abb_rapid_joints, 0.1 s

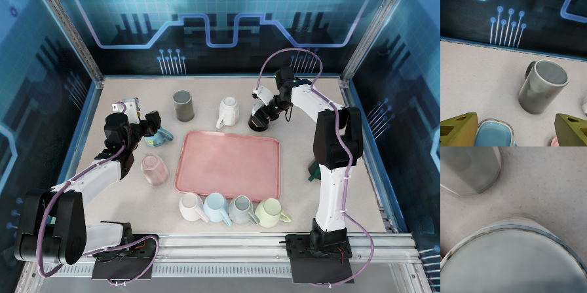R joints 10 126 99 -43 -18 -36, 484 -162 63, 26 37 -89, 77 -64 -4, 78. L joints -5 75 32 25 4 -14, 399 258 178, 93 -14 -33, -7 -97 23, 61. Camera -115 0 850, 50 1 -87, 0 -100 -1
T_ROB_R: MoveAbsJ [10.5,126.0,99.3,-43.0,-18.1,-36.1], vmax, fine, tool0;
T_ROB_R: g_MoveTo 78.1;
T_ROB_L: MoveAbsJ [-4.9,75.4,32.1,24.6,3.7,-13.7], vmax, fine, tool0;
T_ROB_L: g_MoveTo 61.0;

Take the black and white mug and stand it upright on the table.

T_ROB_R: MoveAbsJ [11.1,124.1,99.1,-41.9,-17.8,-35.6], vmax, fine, tool0;
T_ROB_R: g_MoveTo 50.7;
T_ROB_L: g_MoveTo 60.0;
